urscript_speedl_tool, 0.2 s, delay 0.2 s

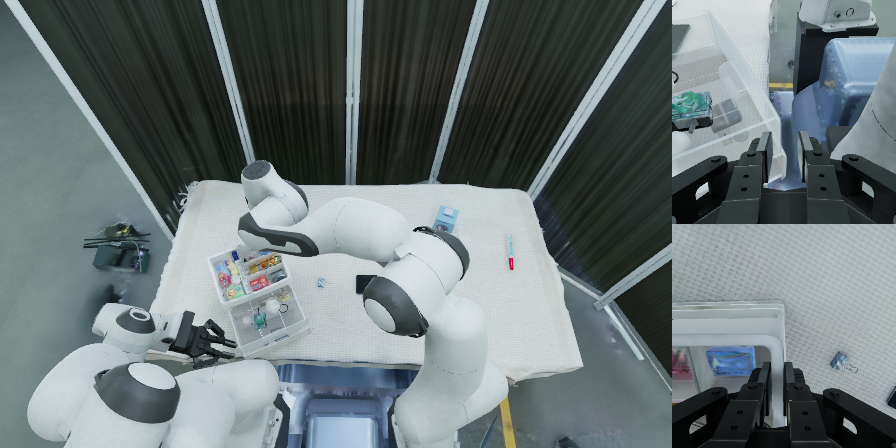R -201 1002 617, 0 100 0, 93 0 38, 8. L -315 1067 311, 82 57 -7, -7 -3 -100, 20. Camera 1243, -1 83 56, 100 2 0

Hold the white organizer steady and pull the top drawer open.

speedl(in_tool([0.000, 0.000, 0.000, 0.00, 0.00, 0.00]), a=5) # right
rq_move(255) # right
speedl(in_tool([0.000, -0.002, 0.000, 0.00, 0.00, 0.00]), a=5) # left
rq_move(195) # left
